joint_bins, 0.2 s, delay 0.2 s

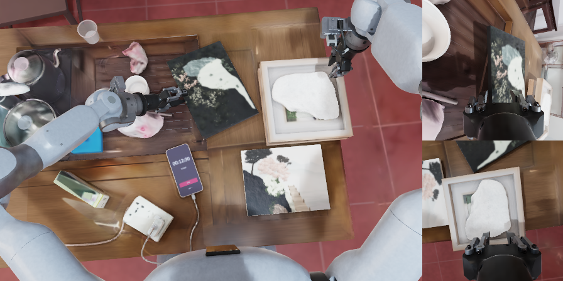R joints -115 -64 42 72 65 -8 -60, 552 -354 183, 0 0 -100, 99 -12 0, 38. L joints 160 48 -87 -77 -159 25 6, 560 63 32, 28 -74 -61, 22 -57 79, 53. Camera 166 15 1139, 22 -2 -98, -8 -100 0

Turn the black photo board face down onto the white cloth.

128 128 128 128 128 128 128 108 129 130 128 130 127 127 128 148
